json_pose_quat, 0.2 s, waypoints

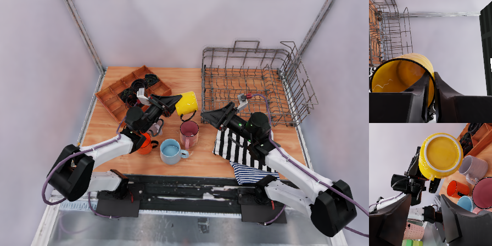R 232 -49 281, 59 81 4, 35 -21 -91, 49. L 304 58 298, 78 -60 18, -11 15 98, 8. Camera -199 11 928, 52 3 -85, 4 -100 -1
{"right": {"position": [0.232, -0.049, 0.281], "rotation": [0.625, -0.689, 0.075, -0.360], "gripper": 0.049}, "left": {"position": [0.304, 0.058, 0.298], "rotation": [0.698, 0.569, 0.295, 0.320], "gripper": 0.008}}

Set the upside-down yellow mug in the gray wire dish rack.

{"right": {"position": [0.232, -0.049, 0.282], "rotation": [0.628, -0.685, 0.074, -0.362], "gripper": 0.048}, "left": {"position": [0.300, 0.060, 0.324], "rotation": [0.720, 0.543, 0.279, 0.332], "gripper": 0.000}}
